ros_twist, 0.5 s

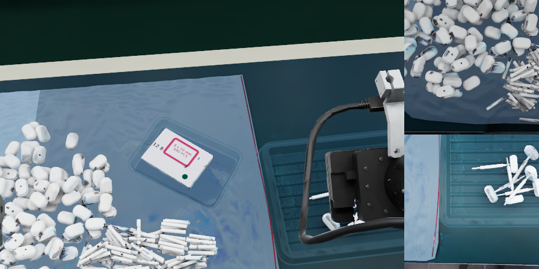R 270 -220 316, 46 1 -89, 0 -100 -1, 94. L 274 229 312, 45 0 -90, 0 -100 0, 94. Camera 55 -13 805, 51 -5 -86, -9 -100 0

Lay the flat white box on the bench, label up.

right_twist: {linear: {x: 0.069, y: 0.051, z: -0.072}, angular: {x: -0.02, y: 0.01, z: 0.28}}
right_gripper: {position: 0.086}
left_twist: {linear: {x: 0.000, y: 0.000, z: 0.000}, angular: {x: 0.00, y: 0.00, z: 0.00}}
left_gripper: {position: 0.094}
